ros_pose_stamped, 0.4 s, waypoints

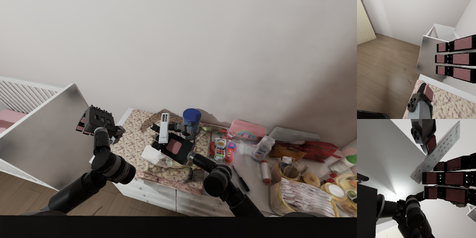R 509 61 375, 76 23 60, -20 97 -12, 14, tips -22 92 162, -25 134 161, -38 117 105, -36 139 83. L 524 385 278, 40 -9 -91, -39 -92 -8, 61, tips -24 -98 158, -22 -160 172, -29 -182 148, -27 -201 120. Base. Camera 111 -2 862, 68 -1 -73, 0 -100 1
right_pose: {position: {x: 0.5089, y: 0.0608, z: 0.3746}, orientation: {x: -0.098, y: 0.435, z: 0.064, w: 0.893}}
right_gripper: {position: 0.0140}
right_thumb: {thumb_x: -0.0215, thumb_y: 0.0918, thumb_z: 0.1620}
right_index: {index_x: -0.0252, index_y: 0.1335, index_z: 0.1612}
right_middle: {middle_x: -0.0376, middle_y: 0.1173, middle_z: 0.1051}
right_ring: {ring_x: -0.0358, ring_y: 0.1393, ring_z: 0.0833}
left_pose: {position: {x: 0.5245, y: 0.3845, z: 0.2776}, orientation: {x: 0.957, y: -0.204, z: 0.209, w: 0.001}}
left_gripper: {position: 0.0610}
left_thumb: {thumb_x: -0.0243, thumb_y: -0.0978, thumb_z: 0.1579}
left_index: {index_x: -0.0216, index_y: -0.1600, index_z: 0.1720}
left_middle: {middle_x: -0.0286, middle_y: -0.1820, middle_z: 0.1478}
left_ring: {ring_x: -0.0267, ring_y: -0.2008, ring_z: 0.1199}
base: {forward: 0.0000, left: 0.0000, turn_left: 0.000}

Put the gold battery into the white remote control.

right_pose: {position: {x: 0.5087, y: 0.0610, z: 0.3746}, orientation: {x: -0.098, y: 0.434, z: 0.063, w: 0.893}}
right_gripper: {position: 0.0122}
right_thumb: {thumb_x: -0.0223, thumb_y: 0.0914, thumb_z: 0.1628}
right_index: {index_x: -0.0258, index_y: 0.1340, index_z: 0.1616}
right_middle: {middle_x: -0.0379, middle_y: 0.1173, middle_z: 0.1051}
right_ring: {ring_x: -0.0359, ring_y: 0.1388, ring_z: 0.0829}
left_pose: {position: {x: 0.5244, y: 0.3847, z: 0.2777}, orientation: {x: 0.956, y: -0.204, z: 0.209, w: 0.001}}
left_gripper: {position: 0.0607}
left_thumb: {thumb_x: -0.0248, thumb_y: -0.0975, thumb_z: 0.1583}
left_index: {index_x: -0.0220, index_y: -0.1597, index_z: 0.1717}
left_middle: {middle_x: -0.0288, middle_y: -0.1820, middle_z: 0.1478}
left_ring: {ring_x: -0.0266, ring_y: -0.2011, ring_z: 0.1201}
base: {forward: 0.0006, left: -0.0153, turn_left: -0.041}
